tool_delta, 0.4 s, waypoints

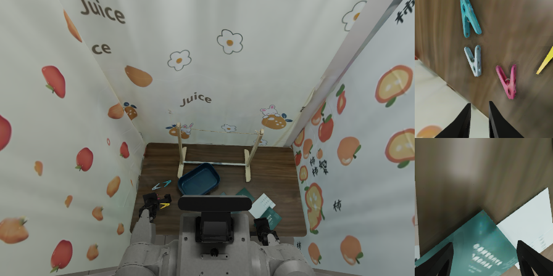R 279 1266 132, 2 92 39, -19 -38 91, 63. L -318 1211 278, -14 82 56, 21 58 -79, 18. Camera 1304, -1 88 47, 100 1 0

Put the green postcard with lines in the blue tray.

R460530509499506499501 L500500500500500500501
